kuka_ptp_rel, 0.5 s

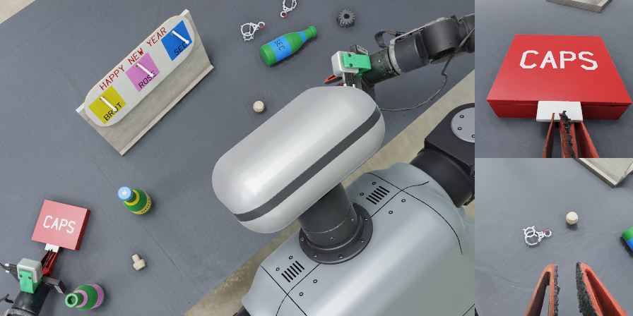R joints 14 81 -23 -36 -31 15, 243 -270 195, 41 57 -71, 81 -59 0, 13. L joints 8 111 -103 74 -42 -39, 388 418 17, 55 -74 -39, -80 -60 1, 0. Camera 90 121 1064, 18 -15 -97, -64 -76 0

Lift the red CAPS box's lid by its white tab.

R: GRIP(11.8)
L: PTP_REL {A1 -4.08, A2 -4.08, A3 8.05, A4 2.93, A5 4.97, A6 -4.54}
